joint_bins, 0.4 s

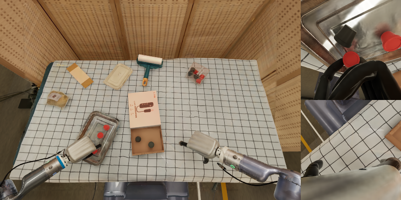R joints 41 -57 -1 -99 -116 37 10, 279 -212 101, -34 12 -93, 61 78 -12, 106, tips -3 66 143, -4 160 140, -23 81 103, -33 82 79, -50 83 72. L joints -33 -80 19 -72 102 68 10, 273 258 26, -25 -35 -91, 72 -69 7, 26, tips 15 94 116, 38 117 140, 35 78 87, 45 82 70, 57 85 57. Camera 265 -19 748, 37 1 -93, 2 -100 0

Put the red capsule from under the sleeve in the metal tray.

128 128 128 128 128 128 128 255 128 128 128 128 128 128 128 128 128 128 128 128 128 128 128 128 126 128 129 126 126 128 108 129 126 131 128 131 129 128 128 128 128 128 128 128 128 128
